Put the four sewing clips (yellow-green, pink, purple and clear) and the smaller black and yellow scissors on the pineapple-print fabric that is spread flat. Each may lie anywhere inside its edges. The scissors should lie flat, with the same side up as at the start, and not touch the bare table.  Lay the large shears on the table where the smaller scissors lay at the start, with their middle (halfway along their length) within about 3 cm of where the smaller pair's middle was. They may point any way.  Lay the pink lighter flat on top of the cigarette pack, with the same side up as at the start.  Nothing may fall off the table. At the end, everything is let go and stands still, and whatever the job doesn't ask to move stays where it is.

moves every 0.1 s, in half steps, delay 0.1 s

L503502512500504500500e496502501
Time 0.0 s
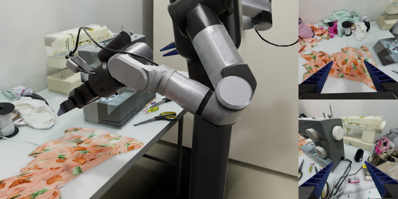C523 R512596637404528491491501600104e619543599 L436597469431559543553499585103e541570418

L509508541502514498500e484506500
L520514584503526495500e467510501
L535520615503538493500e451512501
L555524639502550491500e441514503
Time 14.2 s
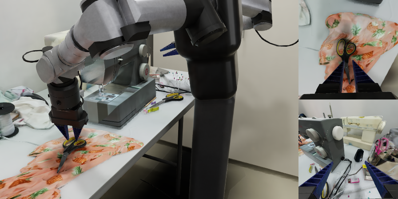C523 R512596637404528491491501600104e619543599 L432631481499596530598506483028e472527425

L635514612498546482500e474536540
L682504638498564480500e468548558
L697490631499570486500e468554568
L688474612503570493500e473554572
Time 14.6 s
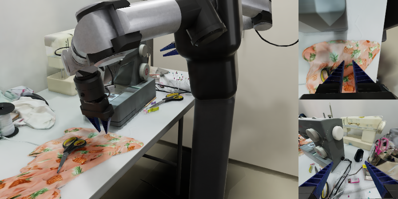C523 R512596637404528491491501600104e619543599 L461633502519595523587495450028e468534433

L661466588504562501500e481548570
L620466564505548505500e486540558
L572476538505530505500e494524538
L528488514502512502500e497508513
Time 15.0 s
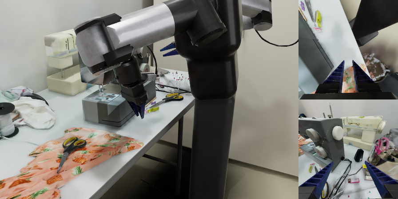C523 R512596637404528491491501600104e619543599 L490627518526595516561497421028e464543445

L506498501
hold
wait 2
L498504511e500506508
L499512535501500504500e497518531
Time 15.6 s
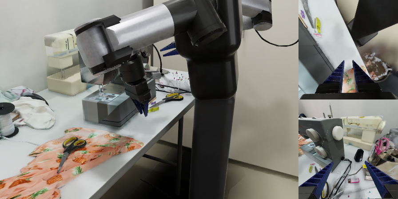C523 R512596637404528491491501600104e619543599 L492627519526595516559498419028e463544448

L501522569504498509500e497534562
L507528597505496513500e501546590
L515530615505494513500e510550610
L527524623505494515500e520548620
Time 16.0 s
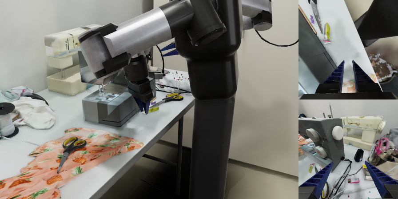C523 R512596637404528491491501600104e619543599 L493631535519596520560504420028e464551461

L535518621507492515500e530542616
L540510610509494512500e535532603
L535504584506494511500e534522581
L521500551504496507500e523512550
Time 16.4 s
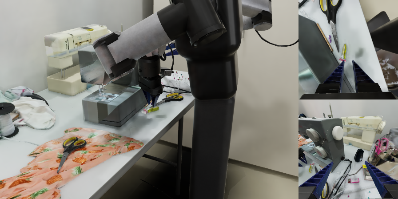C523 R512596637404528491491501600104e619543599 L500634559509596526564515424028e469559482

L506500517e508502519
hold
hold
hold
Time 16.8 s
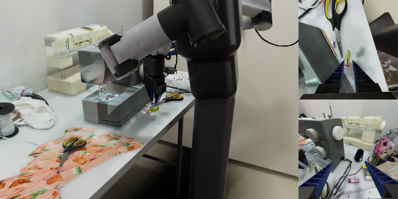C523 R512596637404528491491501600104e619543599 L502634563507596527564517425028e472561488

hold
L497510505502504510500
L496518509506510517500
L505522505502508510500
L504522501
L502524502
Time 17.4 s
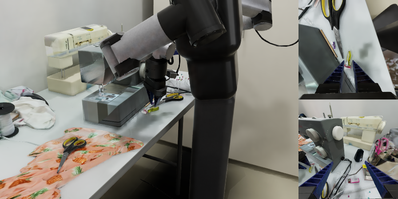C523 R512596637404528491491501600104e619543599 L501637564500596529559523423028e473561489

L502526500
L504518499
L504514499
L504510501500502500481
